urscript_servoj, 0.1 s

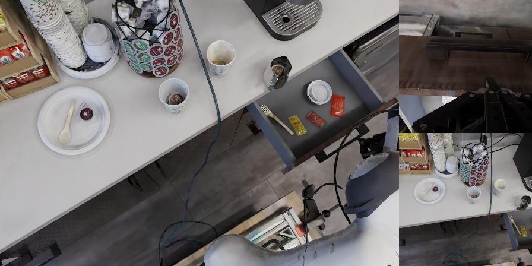R joints -89 37 8 -116 45 148 -127, 142 -570 -22, 44 1 -90, -5 100 -2, 0. Camera 163 25 1086, 23 -13 -96, -49 -87 0
servoj([-1.5565, 0.6515, 0.1353, -2.0278, 0.7875, 2.5892, -2.2124])
rq_move(255)

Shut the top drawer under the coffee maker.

servoj([-1.5952, 0.7708, 0.1196, -1.9041, 0.7677, 2.5382, -2.2404])
